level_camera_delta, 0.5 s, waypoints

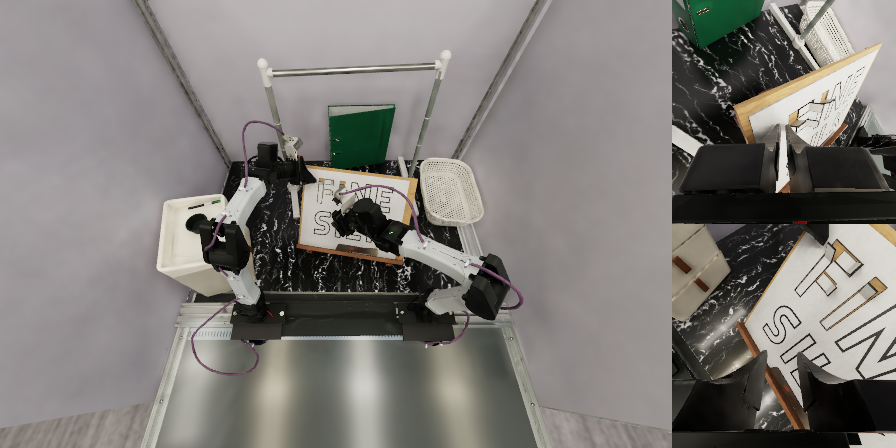R -8 725 447, -65 43 62, 69 -1 73, 36. L -105 705 619, 77 43 48, 64 -48 -60, 4. Camera 959, -2 86 51, 100 2 0

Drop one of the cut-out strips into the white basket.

R506468545489580497501 L494503499500497503501
